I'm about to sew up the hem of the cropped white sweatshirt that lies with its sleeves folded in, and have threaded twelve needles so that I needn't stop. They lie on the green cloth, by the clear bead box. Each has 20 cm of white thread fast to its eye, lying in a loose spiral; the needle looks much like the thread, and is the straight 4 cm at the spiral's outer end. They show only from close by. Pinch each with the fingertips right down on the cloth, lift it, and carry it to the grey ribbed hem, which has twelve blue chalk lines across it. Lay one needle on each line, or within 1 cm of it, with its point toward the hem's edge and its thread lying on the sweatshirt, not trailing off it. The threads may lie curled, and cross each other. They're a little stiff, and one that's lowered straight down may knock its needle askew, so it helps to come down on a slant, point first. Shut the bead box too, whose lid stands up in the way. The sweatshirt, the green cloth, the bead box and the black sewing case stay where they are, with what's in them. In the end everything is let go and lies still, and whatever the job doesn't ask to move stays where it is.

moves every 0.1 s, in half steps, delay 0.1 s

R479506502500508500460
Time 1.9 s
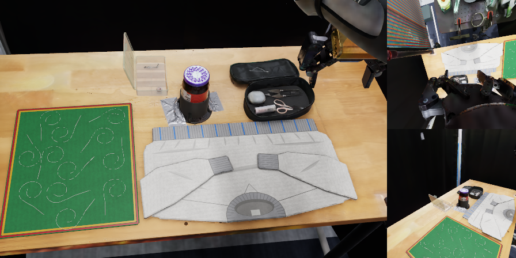C554 R573625363512599496401513504083e554542247

R458514504501518502460
R432522508501528502460
R413528509502534504460
R404532513502538504460
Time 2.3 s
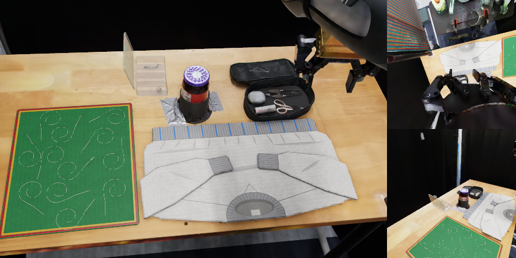C554 R566627364512599495402513515052e553542248

R404532513502542504464
R404532513502542504473
R406532512502542506482
R405530515504542505492
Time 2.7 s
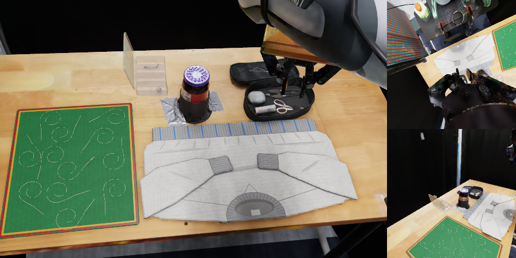C554 R554632365510599494406512531020e552542251

R406530514504544505500
R404530513502544504500
R404530513502544504500
R405530515502542504500
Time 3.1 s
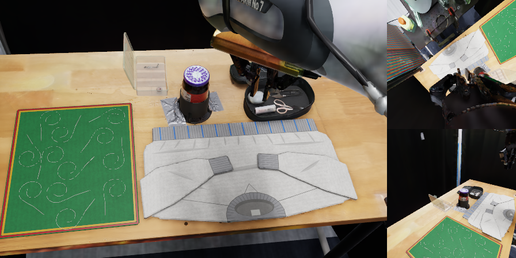C554 R540636366508599494414510551016e550542255

R404528518502542506500
R402526518502542506500
R402526518502544506500
R400526519502544504500
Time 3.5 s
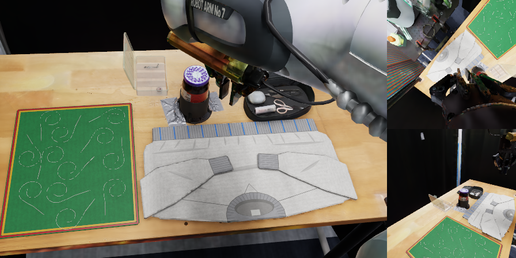C554 R527641368506600494426508567016e549542259

R400526519502544504500
R400526519502542504500
R400526519502542506500
R400526519502544506500
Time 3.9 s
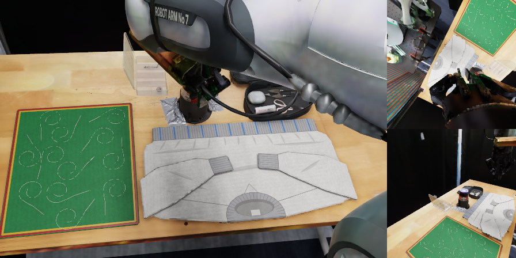C554 R513646369504600495442507581016e547542264

R399526517500544506500
R399526517500544504500
R397528518500542504500
R398528520502542504500
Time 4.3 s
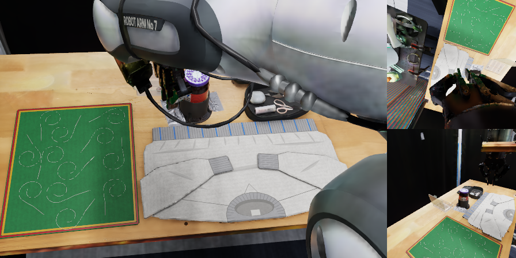C554 R499650371502600496460504591016e545544270

R401528523501542502500
R406528523502542499500
R404528524502542499500
R404530524502542499500
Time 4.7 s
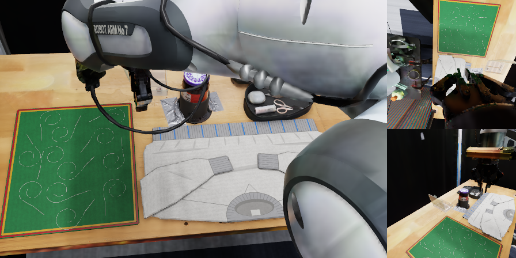C554 R485654372500600497480503598016e543546278

R401530523502542499500
R406528523502540499500
R414526522502536499500
R429522522502530499500
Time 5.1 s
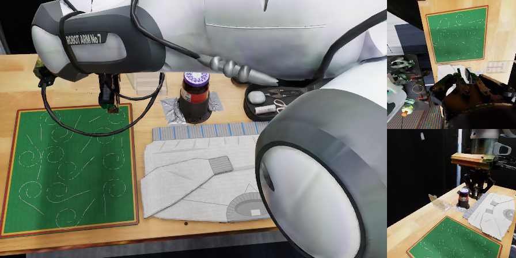C554 R471659373500600498500502600016e540549285

R441518520502526499500
R450514520502522499500
R457510517502518499500
R464508517502516499500
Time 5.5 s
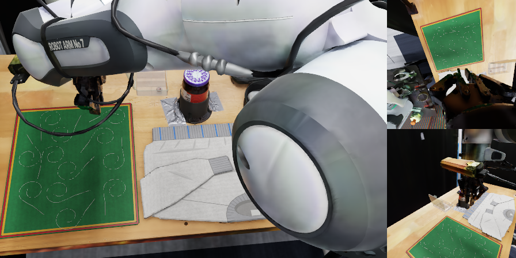C554 R463662375500600499512501599016e537552291

R471506514502514499500
R475504512502512499500
R477504514502512499500
R477504514502510499500
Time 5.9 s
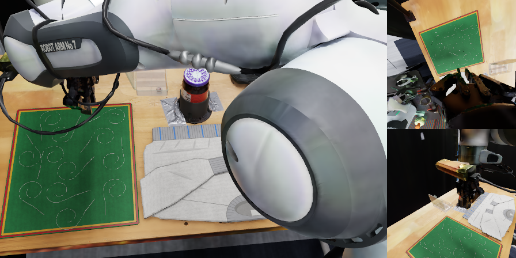C554 R459663375500600499518501598016e535554293

R479504513502510499500
R486504512501508497500
R491502510
R496502510
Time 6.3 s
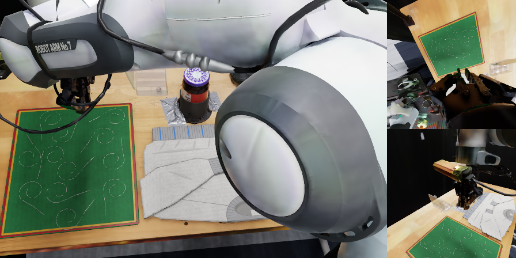C554 R456663376499600499521501598016e534555295

R497500510
R499498509
R499498507
R498498505
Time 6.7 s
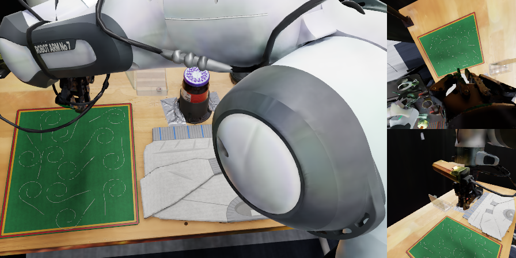C554 R456664377499600500522500598016e534555295

hold
hold
hold
hold
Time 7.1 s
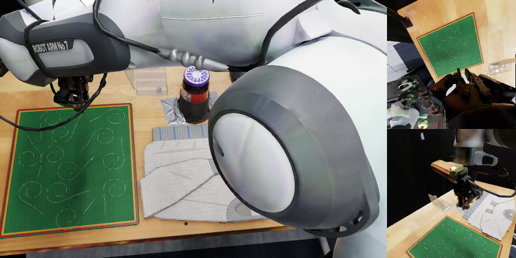C554 R455663377500600500523500597016e533556296

hold
hold
hold
R500508517500496500500
R500516537500494500500
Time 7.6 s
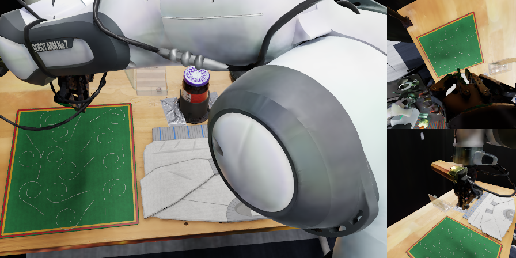C554 R456663377501600500523500597016e533556296

R497526562499490503500
R496534580499486503500
R491540590498482501500
R491542594496482502500
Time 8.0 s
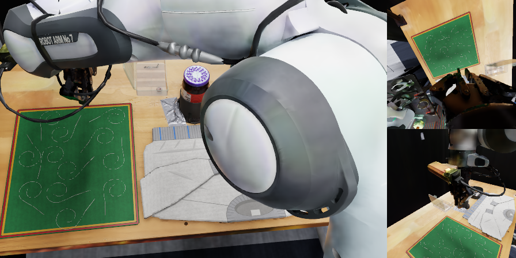C554 R456666385501600501520499598016e532560301

R486542594496480502500
R485540595497480503500
R483538596499480503500
R483536596499482503500
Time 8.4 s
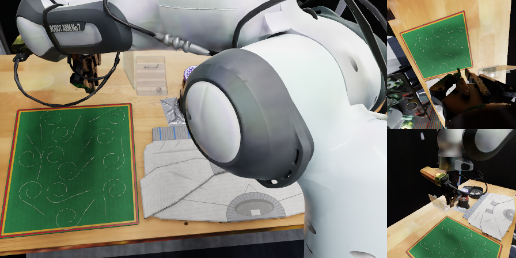C554 R457672398501600500513500599016e529569310

R484536597499482503500
R482536598499482503500
R482538600499480503500
R483538602499480503500
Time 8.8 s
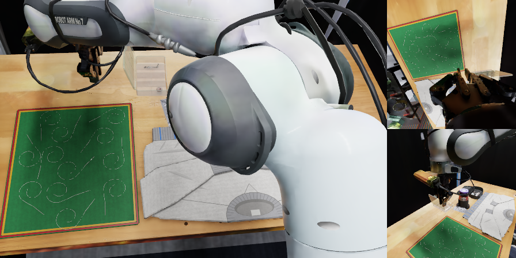C554 R456677411502600500506500600016e526581318

R483540602499482503500
R482536598500484504500
R483532580500486504500
R489528584508486510500
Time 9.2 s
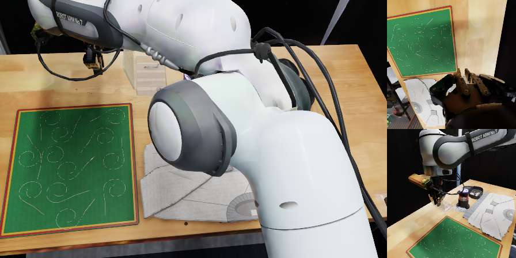C554 R456684421504600496499504600016e520598325

R488496587516492513500e466644507
R496466575516494513500e482594503
R501470540507498512500
R503486524501500513500
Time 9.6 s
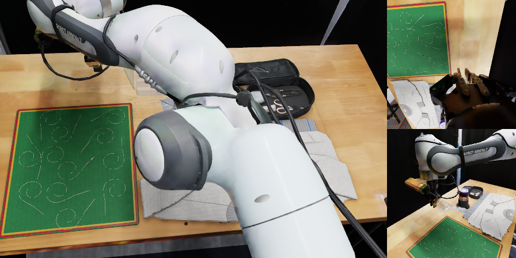C554 R454687429504600502494499600016e515616326

R504498516497500510500
R502502510499498509500
R500500506499496507500
R498498505499496507500
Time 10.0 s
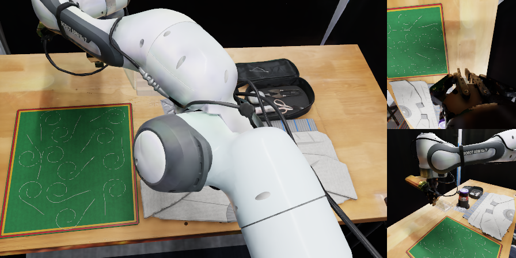C554 R454686431502600502495498600016e515619326

R500498504498496505500
R502498504
hold
hold
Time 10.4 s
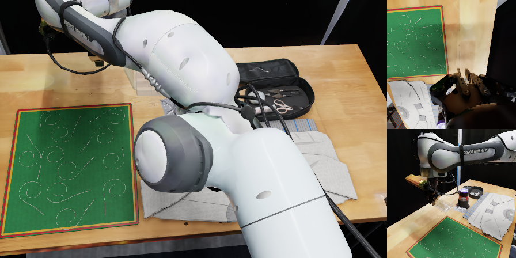C554 R455686432499600502494498600016e515620326

hold
R497500497
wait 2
R512506508506498500500
R519510520508498499500
R527514519511498500500
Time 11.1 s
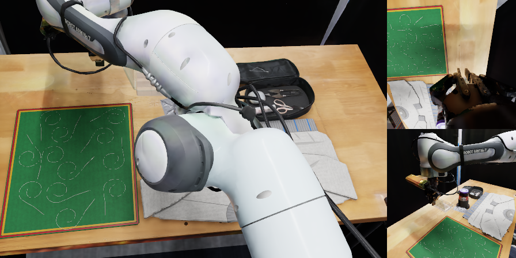C554 R455686432499600502493498600016e516620327

R546520529519496499500
R565518527523496497500
R578510516518498497500
R582504501511500495500
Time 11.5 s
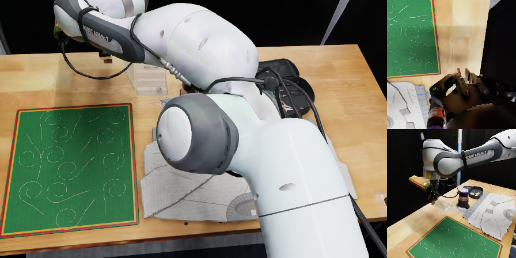C554 R460690440497599511490488599016e524612330

R582498488504502494500
R578492485
R572494486498502496500
R571500488498500496500
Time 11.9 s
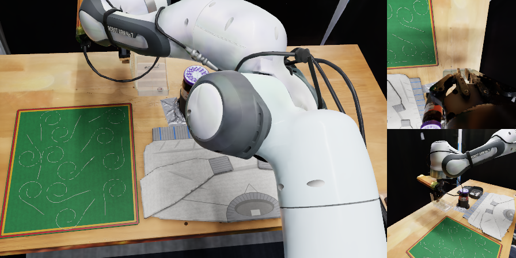C554 R471692442498599513491487599016e533604331

R569508489497500497500
R568516492495498498500
R562526492
R555532493496498500500
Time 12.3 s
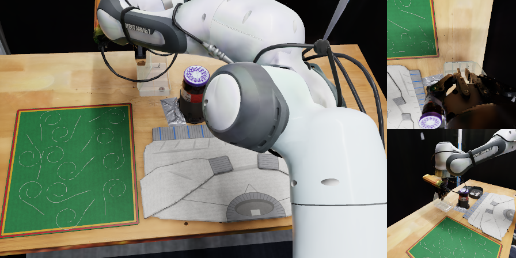C554 R481693442499599510491490599016e538602332

R545540493496498500500
R536544494
R523536497497500503500
R516536498
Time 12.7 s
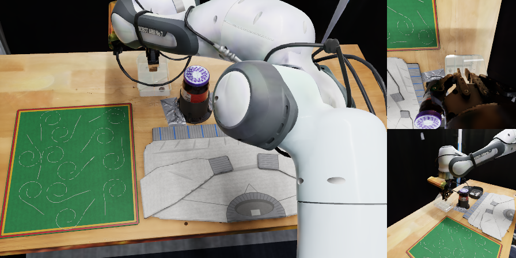C554 R488699441501600507490493599016e541603333

R512534502e498508501
R508530503501500502500e496506502
R506528504
R502524504
